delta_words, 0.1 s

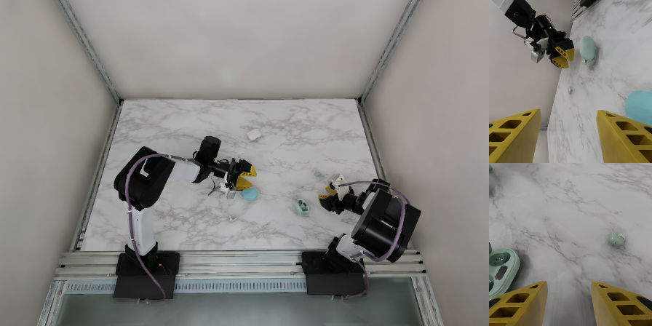R 301 910 411, -57 58 58, 71 0 70, 42. L 32 846 435, 95 21 -23, -27 93 -24, 52. Camera 951, 0 86 51, 100 -1 0

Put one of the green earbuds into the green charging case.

R right 15 up 18 away 45 tipaway 5 cw 6 tipleft 2 close 1 L right 0 close 1
